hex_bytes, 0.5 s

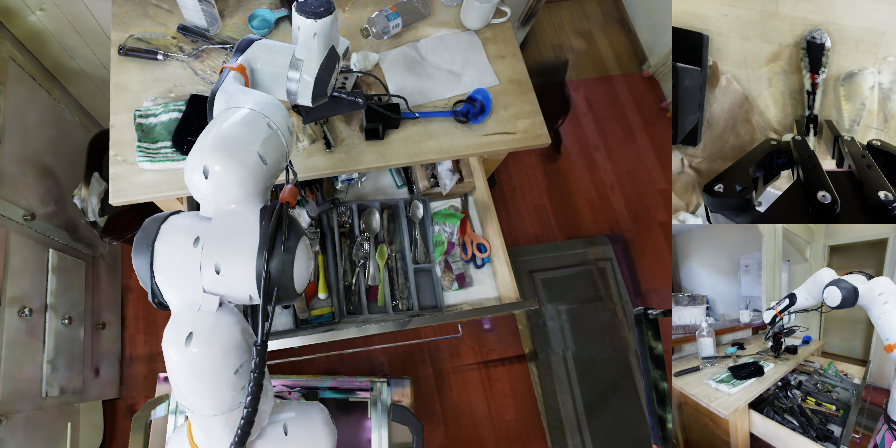R -36 918 566, 0 100 -1, -96 0 -27, 24. Camera 933, 0 95 31, 100 0 0

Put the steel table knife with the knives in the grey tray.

7FF8037FF800800800BA9
